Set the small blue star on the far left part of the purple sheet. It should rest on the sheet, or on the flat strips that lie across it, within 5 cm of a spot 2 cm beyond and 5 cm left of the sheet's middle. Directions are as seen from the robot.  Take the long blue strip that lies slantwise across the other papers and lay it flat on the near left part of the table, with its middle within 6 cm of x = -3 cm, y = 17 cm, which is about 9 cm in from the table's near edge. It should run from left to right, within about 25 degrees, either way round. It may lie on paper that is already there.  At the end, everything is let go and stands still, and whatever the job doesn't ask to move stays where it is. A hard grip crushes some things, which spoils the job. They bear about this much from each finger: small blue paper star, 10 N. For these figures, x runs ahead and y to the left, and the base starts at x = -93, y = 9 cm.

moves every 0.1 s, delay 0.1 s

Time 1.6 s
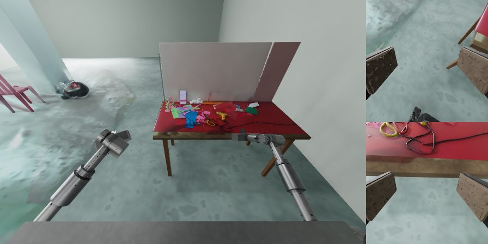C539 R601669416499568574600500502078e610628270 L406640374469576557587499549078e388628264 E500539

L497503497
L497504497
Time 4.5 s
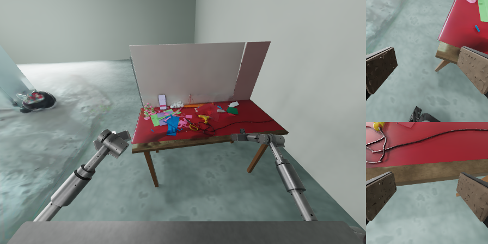C539 R603674412501568574600500499078e608633265 L406645376470576558588500547078e385633267 E500539

B519496483
B519496482
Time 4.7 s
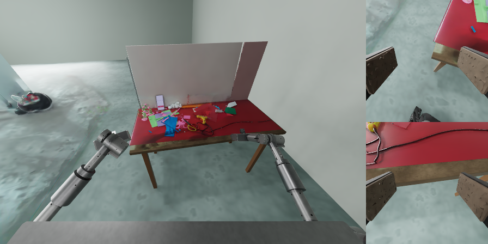C539 R602665412500568574600500500078e608625266 L405637373469576557588500548078e386624264 E500539

B519496482
B518496482
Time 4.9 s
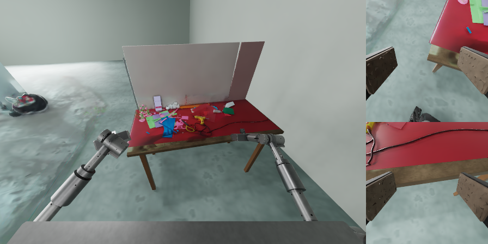C539 R600668414500568574600500500078e607627268 L404639376469576557588500548078e384627267 E500539

B518496483
B518496483
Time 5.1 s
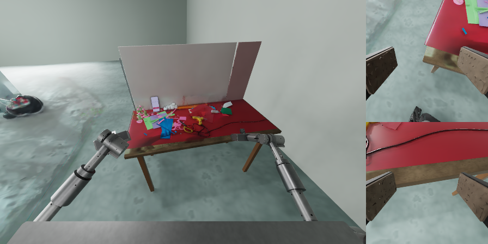C539 R601670415499568574600500501078e608630269 L405642375469576557587500549078e386629266 E500539

B519496483
B519497482
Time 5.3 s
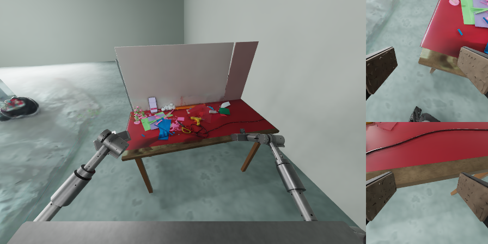C539 R601670415499568574600500501078e608630269 L404642375469576557587500549078e386629266 E500539

B519497482
B519497483
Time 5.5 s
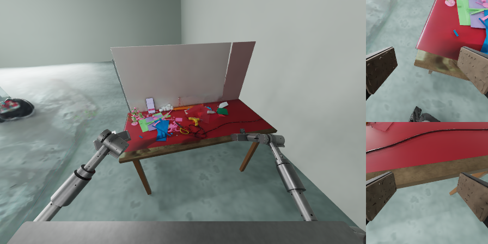C539 R601667415499568574600500501078e608626269 L404638376469576557587500549078e385626266 E500539

B519496483
B518496483
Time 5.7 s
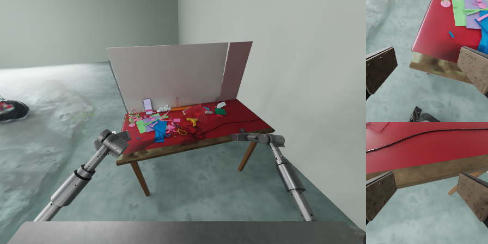C539 R601668417500568574600500500078e607628271 L404640380469576557588500548078e384628271 E500539

B518496482
B518496482
